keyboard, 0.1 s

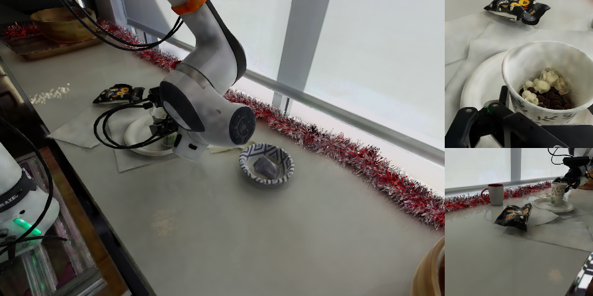R -148 405 558, -56 47 68, 78 0 63, 83. Camera 494, 2 68 74, 100 -3 0

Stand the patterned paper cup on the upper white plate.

> z4
